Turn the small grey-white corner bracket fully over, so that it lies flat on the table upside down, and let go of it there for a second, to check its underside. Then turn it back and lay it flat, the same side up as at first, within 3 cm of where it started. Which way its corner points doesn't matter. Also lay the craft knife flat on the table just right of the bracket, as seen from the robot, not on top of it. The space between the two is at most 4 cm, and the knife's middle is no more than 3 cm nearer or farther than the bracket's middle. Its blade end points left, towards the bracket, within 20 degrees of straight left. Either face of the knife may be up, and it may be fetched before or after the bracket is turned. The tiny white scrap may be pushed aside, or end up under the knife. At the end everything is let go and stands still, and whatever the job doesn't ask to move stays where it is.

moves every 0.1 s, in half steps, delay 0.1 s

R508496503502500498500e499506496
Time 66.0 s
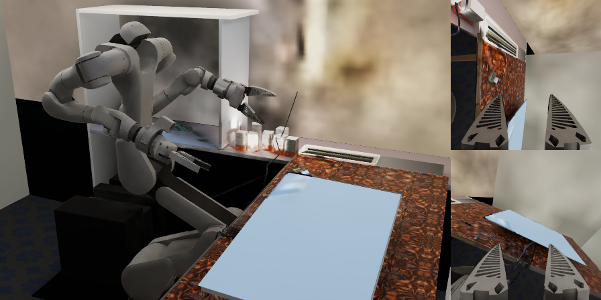C519 R482650627587535466478467408119e348614717 L544633740588534466533406491118e396643793

R534488515507500489500e500520484
R569480533515498478500e502542467
R596476551524494470500e505562449
R617476571528492468500e511578430
R627486589530488472500e521588414
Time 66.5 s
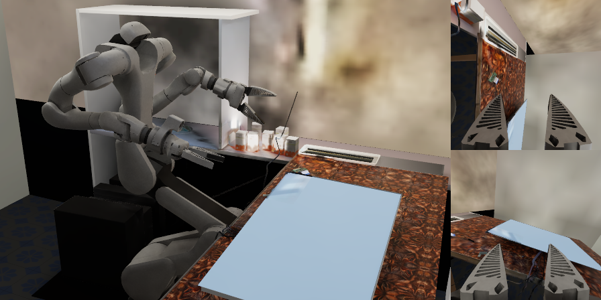C519 R496646634593524471475483405119e349623710 L544633740588534466533406491118e396643793

R628506608532484482500e533592399
R621526617527480490500e545592385
R609550620520478501500e556584375
R592576609512480511500e565572372
R571596587501482520500e569558373
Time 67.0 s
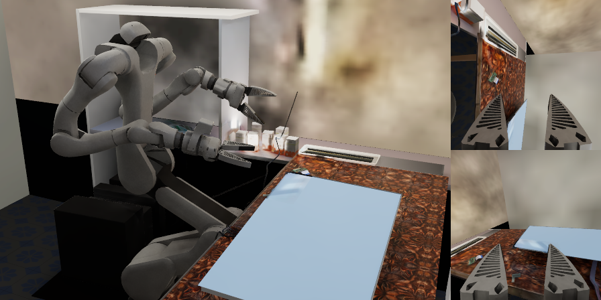C519 R525653661597521489487510401119e357642685 L544633740588534466533406491118e396643793

R550608558491484523500e570542379
R532606528487488524500e566526390
R518596502485494522500e556514408
R510572486484496518500e545508431
R506544485489498512500e530502457
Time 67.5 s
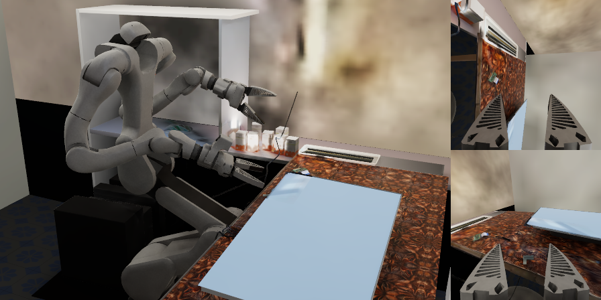C519 R533678672592539496495503400119e371651660 L544633740588534466533406491118e396643793

R503518494495498505500e514502482
R500506500
R498504502
hold
hold
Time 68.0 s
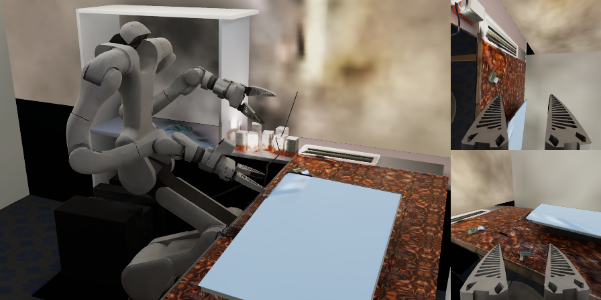C519 R534682670591542496496499400119e374651656 L544633740588534466533406491118e396643793

R506512499500500498479
R512522498499500494479
R516524500501500490470
R516524498501502490482
R516524498499502490472
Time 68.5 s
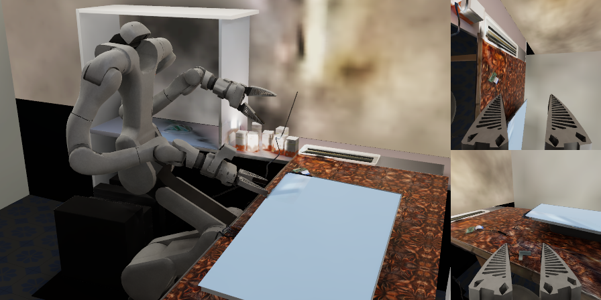C519 R536686670592538496495499400081e374651656 L544633740588534466533406491118e396643793

R516522502501500490484
R514516500501500492486
R510514501
R508510503
R507508505
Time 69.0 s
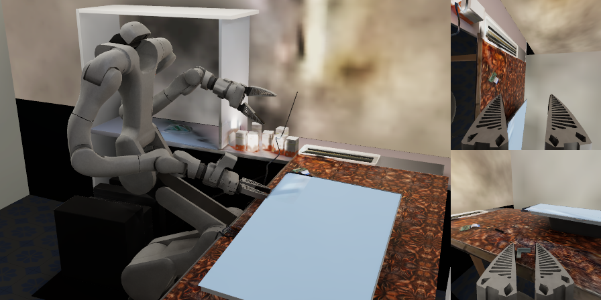C519 R539692669594534495495499400053e375651657 L544633740588534466533406491118e396643793

R505502505
R501500504
R501500504
R501500504
R501500504
R501500504
R501500504
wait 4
R500502500500500500495
R500502500500500500495
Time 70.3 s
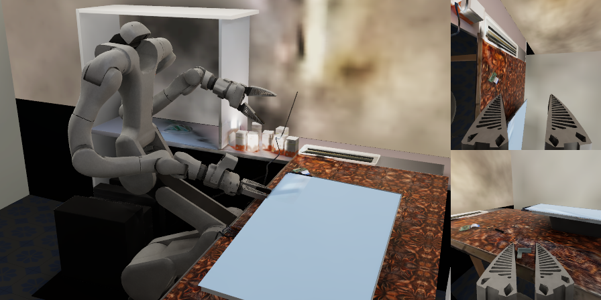C519 R539693670594533495495499400051e375652657 L544633740588534466533406491118e396643793

R500502498500500500495
R499502496500500500495
R499502496500500500495
R500502498500500500495
R500502498500500500495
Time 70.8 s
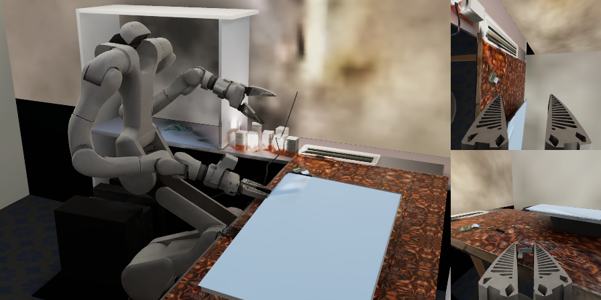C519 R539693670594533495495500400042e375652657 L544633740588534466533406491118e396643793

R500502498500500500495
R498502498500500500495
R498502500500500500495
R500502500500500500495
R500502500500500500495
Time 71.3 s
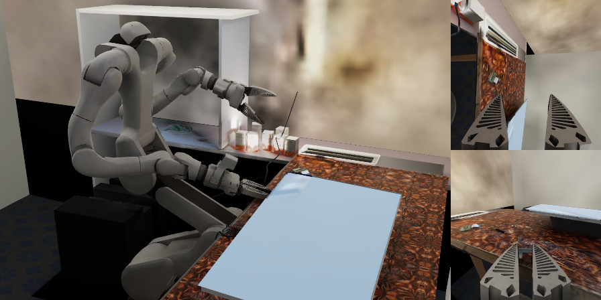C519 R539693670595532495495500400034e375652657 L544633740588534466533406491118e396643793

R498502500500500500495
R498502500500500500495
R498502500500500500508
R498486500490496501500
R498470500480492501500
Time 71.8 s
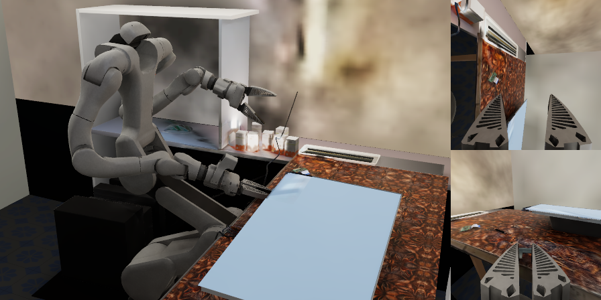C519 R539693670594532496496499400034e375651656 L544633740588534466533406491118e396643793

R500458500458482500500
R502452502439474498500
R504454497427470498500
R506458497421466497500
R505466495415464496500
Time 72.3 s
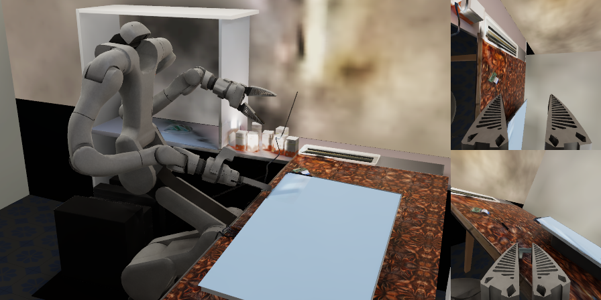C519 R538686671595532499515454412034e378648642 L544633740588534466533406491118e396643793

R507472491412464494500
R509476489410464492500
R511478488410464490500
R512478486410466488500
R512478486409466486500
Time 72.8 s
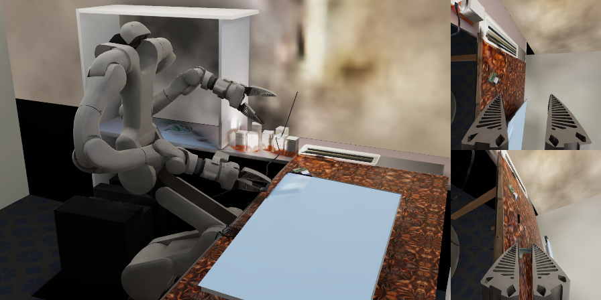C519 R537684672595531507532408478034e386638622 L544633740588534466533406491118e396643793

R512480486409466486500
R513482488409466486500
R511486494409466484500
R508492499411464484500
R504504499415466485500
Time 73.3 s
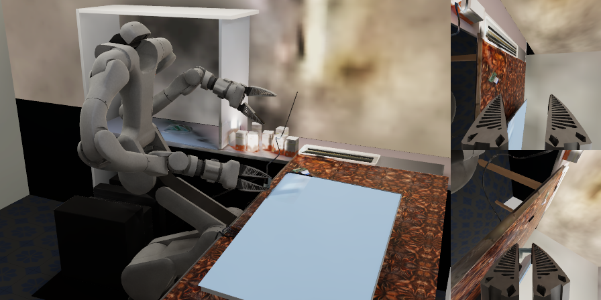C519 R538681671595527513512426566034e393629612 L544633740588534466533406491118e396643793

R502512500417468485500
R500522502419470487500
R500530500423472486500
R500532500436476489500
R498534502444480490500
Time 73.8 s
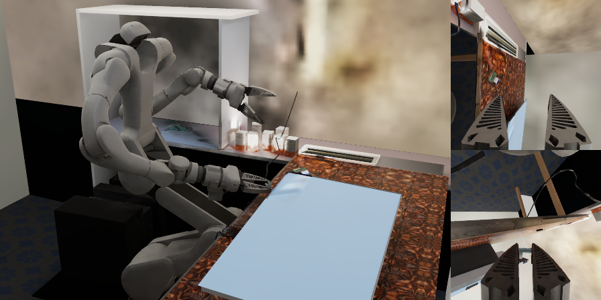C519 R538686670595526519484485598034e396626609 L544633740588534466533406491118e396643793

R499530504467488494500
R499528506488494498500
R499520508
R498516512
R496506515500498500530
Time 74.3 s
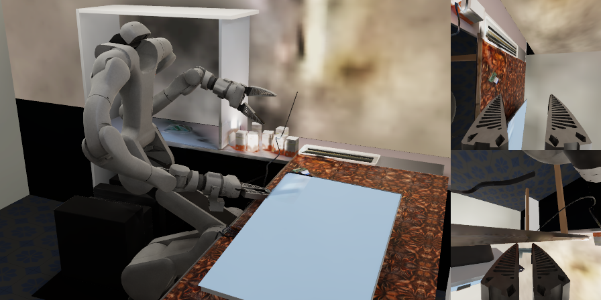C519 R538692669595526520480501598034e397627610 L544633740588534466533406491118e396643793

R496500515500498500530
R498498512500498500518
R495500511
R495500511
R497502508
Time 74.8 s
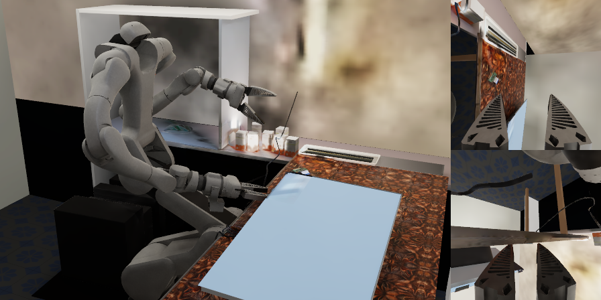C519 R538692670595525520479501598062e397627610 L544633740588534466533406491118e396643793

R499502504
hold
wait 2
R502500502 L516516472498516488500
R506500501 L532532441498532474500
R508498501 L536554424500540472491
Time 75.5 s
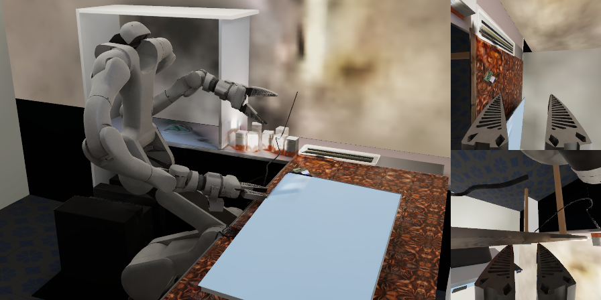C519 R538692671594526521479501598062e397627610 L547633736587527459526404491118e398643797

R510498497 L535558420500542470491
R509498495500500500495 L543558413501548465487
R507498493500502500495 L547562405501552464492
R507498491500502500495 L550564406507554461487
R505498493502502500495 L548564411510554458492
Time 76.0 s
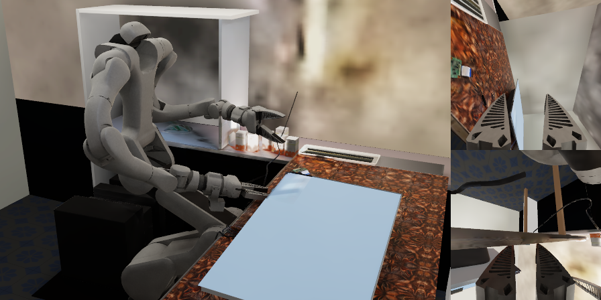C519 R538693671594526521478501597057e398628610 L556648715569504427492401487099e419643811

R505498493502502500495 L548560423516552457487
R505496495500502500495 L547556433520550457491
R504496497 L545546447524544456487
L545540461528540454492
L541530474529536450489
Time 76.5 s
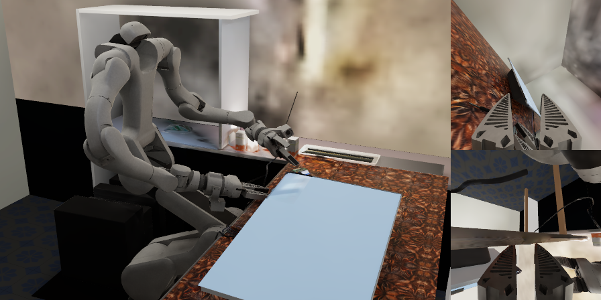C519 R539692671594526521478501598050e398628610 L562667695530500404451414485077e463637812

L540522482529534450493
L533518487531534449490
L527516490531532449494
L522512495529532450491
L514514498529534450494
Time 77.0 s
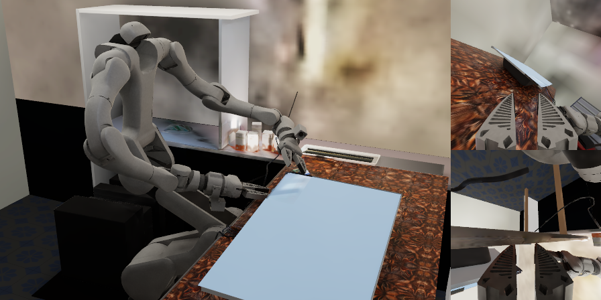C519 R539692671594526521479501598050e398628610 L565678690502522403416447486061e490623803

L512510500528532452492
L510508503524530456500
L505510505523528463494e536450485
L503508506521526465500e533450491
L514500510521526463494
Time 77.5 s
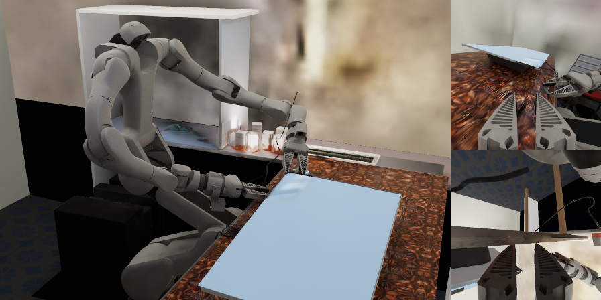C519 R539692671594526520479501598050e398628610 L564685690488547412402482504049e501613797

L509504509521528463500
L504498501511518478500
L502492500503506494500
hold
hold
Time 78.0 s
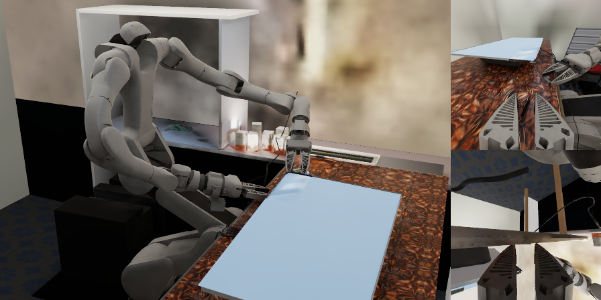C519 R539692671594526520479501598050e398628610 L565686692486558420401499517045e504607795

hold
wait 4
R500504500500500500495
R500508500500500500495
R500506500502500500495
R498502502502498500495
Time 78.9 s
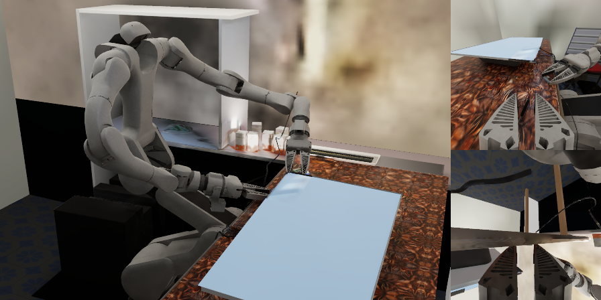C519 R539693670594526520479501598044e398628611 L565686692485559420402499517044e505606795

R496502503500500500495
R498502500500500500495
R498502502500500500495
R497502505500498500495
R498502502500500500495
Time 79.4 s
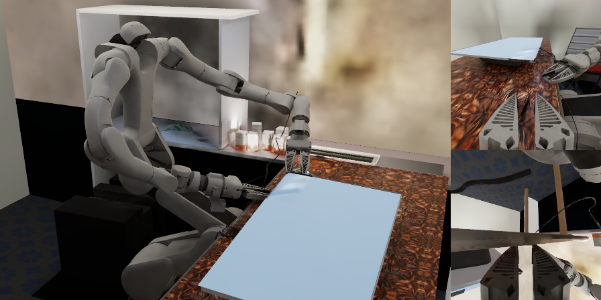C519 R539693670594526520479501598036e398628611 L565686692485559420402499517044e505606795

R498502502500500500495
R498502500500500500495
R498488500508502503508
R498472500519504503500
R500462500542510508500
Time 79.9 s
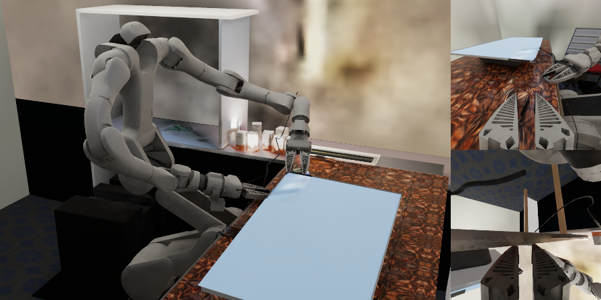C519 R539692671594526521480497598035e397628610 L565686692485559420402499517044e505606795

R500460498560516512500
R500462500573520514500
R498468500579522515500
R498476500583524517500
R498484498585526519500
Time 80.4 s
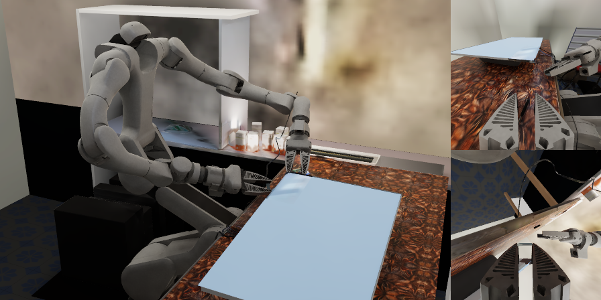C519 R539684671594526521501435576035e393627610 L565686692485559420402499517044e505606795

R496490501587526518500
R496494501589526518500
R496498501590526520500
R495498505590524520500
R491500511590522520500
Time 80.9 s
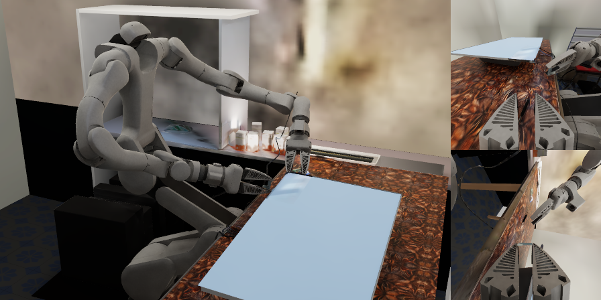C519 R540682669595526519524404512035e390629612 L565686692485559420402499517044e505606795

R491502509590524520500
R491502509590524520500
R491502511589524518500
R493508509585522519500
R495514507583522519500
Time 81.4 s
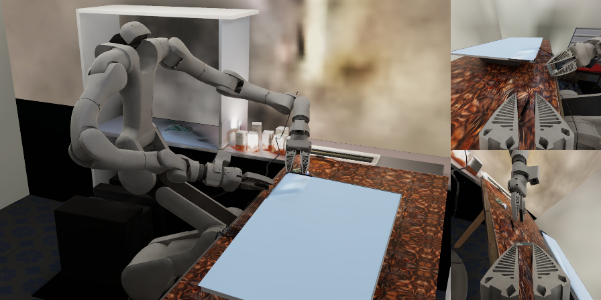C519 R539683669594527519533431435035e386631615 L565686692485559420402499517044e505606795

R497516505579522515500
R497522506575522516500
R497524505564518513500
R499522506554516511500
R499522504533510506500
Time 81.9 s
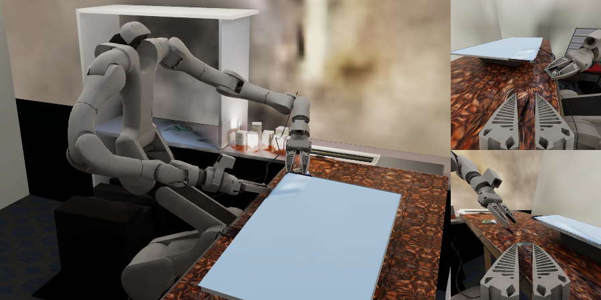C519 R538689669594528519522493403035e383636620 L565686692485559420402499517044e505606795

R501520504514504502500
R500516502
R501510504
R501504504502498500529
R499500506502498500529
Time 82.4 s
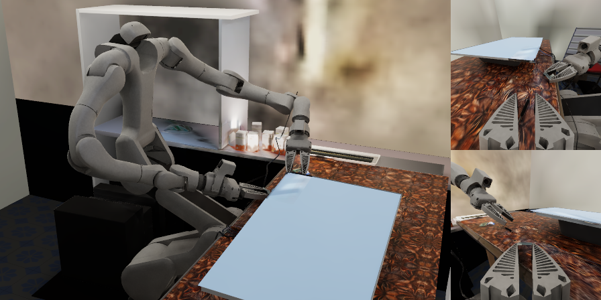C519 R538692669594528519520499402040e382639623 L565686692485559420402499517044e505606795

R499498504502500500518
R499498504
R501498504
R501498504
R501498504
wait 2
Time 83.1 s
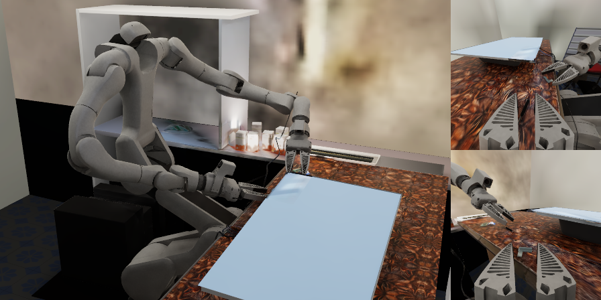C519 R538693670594528520521499402063e382638623 L565686692485559420402499517044e505606795

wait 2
R481488495 L500508502504502499500
R460476487 L500516502510504497500
R436478462499500496500 L500516500512504496492
R422482446499500494500 L502514498510504497492
R408490436499500494500 L504514497510504499494e516476482
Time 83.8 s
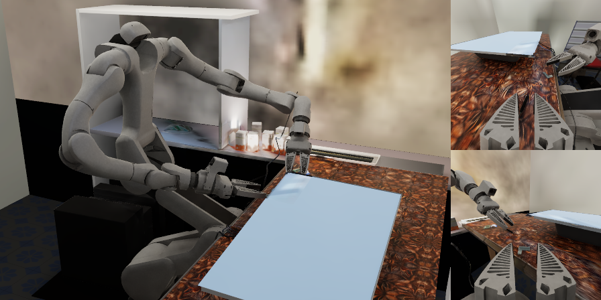C519 R528687665595525520520500402063e375631618 L565690693484565425402499520036e506605793

R404492432501500492500 L502514498508504499500e516474482
R401494429501498492500 L513500494
R401494425499498492500 L512502496
R439500452 L503508494
R475506483 L501510492
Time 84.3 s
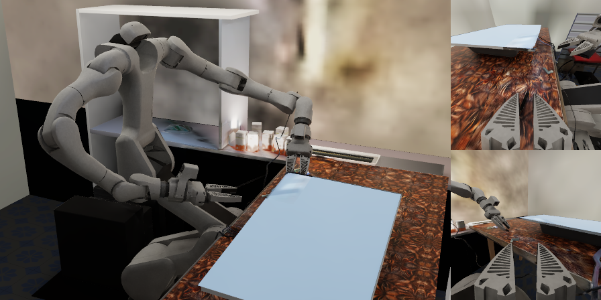C519 R508684651596518521521500402063e364618613 L565693693483568428402499522035e508602790

R497500496e491504507 L501508492e505492493
Re493504507 L501504494e506490497
R492512503 L506496497
R496512503 L506498499
R501502496 L504498497
